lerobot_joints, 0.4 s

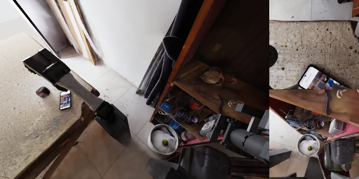R joints 12 61 61 -61 -2 -3, 211 -203 277, 47 13 -87, 27 -96 0, 74. L joints 101 137 108 -62 16 99, -83 697 82, 27 2 -96, 5 -100 -1, 72. Camera -42 17 729, 40 35 -85, 66 -75 0
{"right_j1.pos": 12.3, "right_j2.pos": 60.6, "right_j3.pos": 60.8, "right_j4.pos": -60.9, "right_j5.pos": -1.6, "right_j6.pos": -3.1, "right_grip.pos": 100, "left_j1.pos": 101.2, "left_j2.pos": 137.3, "left_j3.pos": 107.7, "left_j4.pos": -62.4, "left_j5.pos": 15.7, "left_j6.pos": 98.5, "left_grip.pos": 97}

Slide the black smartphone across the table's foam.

{"right_j1.pos": 5.5, "right_j2.pos": 55.7, "right_j3.pos": 74.4, "right_j4.pos": -66.3, "right_j5.pos": -6.4, "right_j6.pos": -7.0, "right_grip.pos": 100, "left_j1.pos": 100.7, "left_j2.pos": 138.3, "left_j3.pos": 106.7, "left_j4.pos": -62.0, "left_j5.pos": 14.0, "left_j6.pos": 99.8, "left_grip.pos": 99}
